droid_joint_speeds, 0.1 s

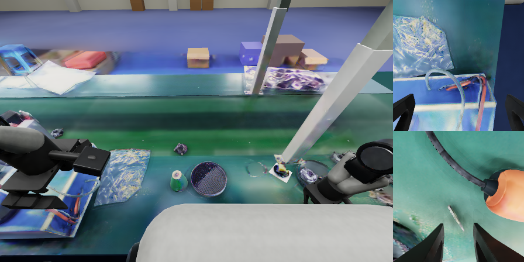R joints -78 83 -109 -118 -96 -43 -12, 235 -296 25, 0 1 -100, -36 93 1, 28. L joints -94 131 -95 -144 -8 4 -79, 206 327 216, -1 -1 -100, -100 1 1, 89. Torso joints 560. Base. Camera 64 60 528, 69 1 -72, 1 -100 -1

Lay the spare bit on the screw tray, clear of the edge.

[0.06, -0.03, -0.01, 0.04, -0.01, 0.05, -0.01, 0.68, 0.00, 0.00, 0.00, 0.00, 0.00, 0.00, 0.00, 0.01, 0.000, 0.000, 0.000, 0.00]
